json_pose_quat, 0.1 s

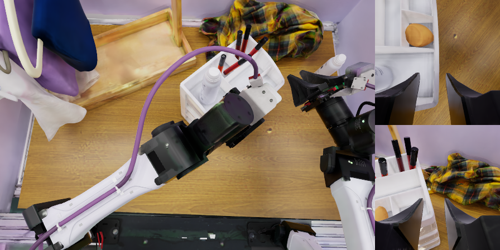R 412 -275 287, 91 42 -1, 41 -91 -7, 30. L 304 -126 273, 52 -63 -58, -77 -64 0, 39. Camera 146 -4 826, 24 0 -97, 2 -100 1
{"right": {"position": [0.412, -0.275, 0.287], "rotation": [0.172, -0.698, -0.128, -0.683], "gripper": 0.030}, "left": {"position": [0.304, -0.126, 0.273], "rotation": [0.196, 0.805, -0.377, 0.415], "gripper": 0.039}}

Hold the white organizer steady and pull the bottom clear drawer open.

{"right": {"position": [0.388, -0.288, 0.241], "rotation": [0.167, -0.667, -0.217, -0.693], "gripper": 0.037}, "left": {"position": [0.310, -0.137, 0.262], "rotation": [0.193, 0.808, -0.371, 0.415], "gripper": 0.038}}
